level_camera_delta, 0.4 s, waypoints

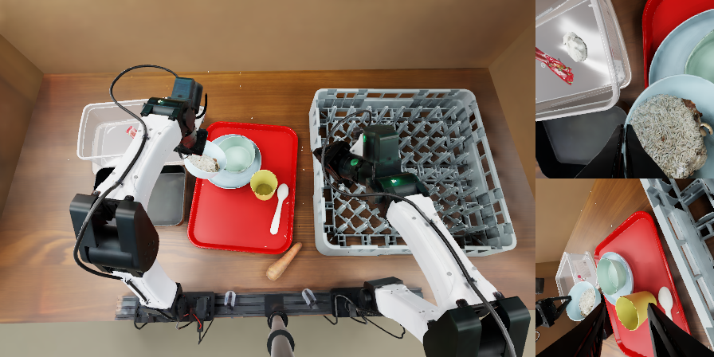R 131 668 310, -52 65 55, 59 74 -33, 38. L -221 711 362, -21 95 22, 95 25 -17, 4. Camera 862, 0 94 35, 100 0 0

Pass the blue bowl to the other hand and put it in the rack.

R500500500500500500501 L519490544487539531496
